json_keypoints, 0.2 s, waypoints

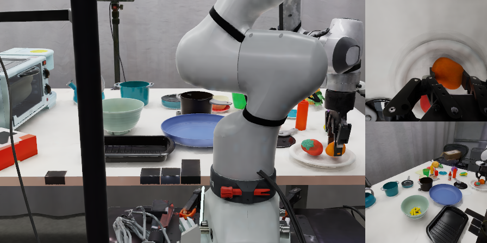R 389 -298 29, -3 -2 -100, -100 -1 3, 46. Camera -755 99 480, 95 1 -31, 1 -100 0
{"arm": {"points": [392.3, -295.7, 149.4, 422.4, -297.4, 28.6, 356.0, -297.8, 30.3]}}

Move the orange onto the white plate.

{"arm": {"points": [398.5, -302.3, 148.3, 411.0, -302.0, 28.2, 384.2, -302.6, 28.4]}}
